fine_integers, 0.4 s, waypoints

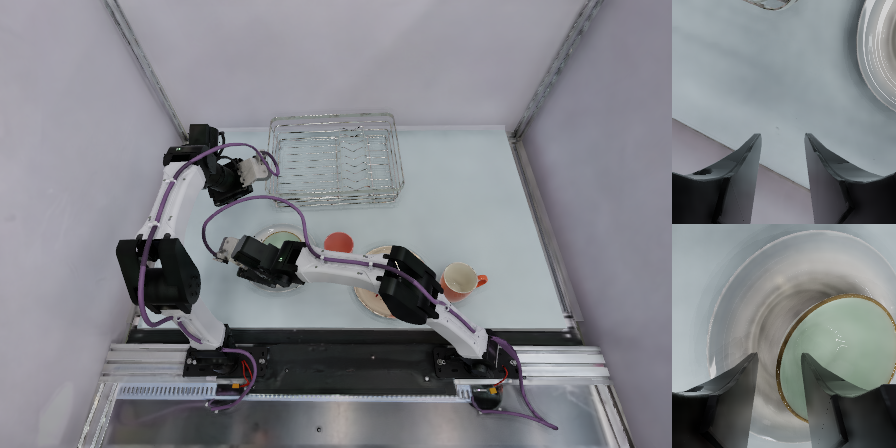R 225 213 69, 42 46 -78, 90 -31 30, 37. L 389 310 176, 39 -22 -89, -89 -34 -30, 37. Camera -176 11 955, 52 2 -86, 1 -100 -2
22533,21325,6907,-22539,-17721,-9936,3663,38859,31038,17630,-24240,17786,-7043,3669

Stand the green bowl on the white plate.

20631,21130,13029,-22564,-17605,-9948,3706,38871,31025,17633,-24243,17803,-7057,3714
